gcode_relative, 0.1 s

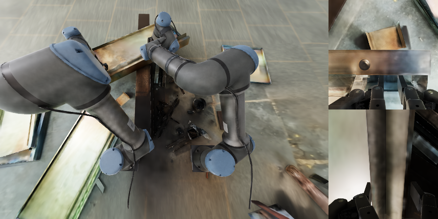R 772 119 291, 21 32 -92, -77 -53 -36, 56. L 567 471 261, -14 -7 -99, -57 82 2, 21. Camera 65 13 948, 33 0 -94, 1 -100 1

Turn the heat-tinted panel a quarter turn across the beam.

T1 G91 G1 X-1.0 Y1.3 Z0.0 A0.3 B0.2 C-0.6 S55.6
T2 G91 G1 X4.1 Y4.4 Z-0.2 A-0.1 B0.1 C-0.5 S20.9
